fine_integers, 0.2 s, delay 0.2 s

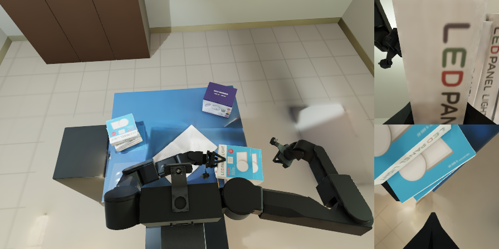R 210 -473 305, 6 34 -94, 71 -68 -20, 0. L 252 -227 243, -16 -99 -2, 0 2 -100, 37. Camera -139 -20 1330, 50 -3 -87, -7 -100 -1
20988,-47332,30462,-26159,-10716,-2692,0,25154,-22679,24340,-1802,-21576,21145,3668

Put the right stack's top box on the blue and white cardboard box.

21008,-47313,30482,-26155,-10720,-2697,0,27459,-13149,25680,-918,-21797,21823,3456
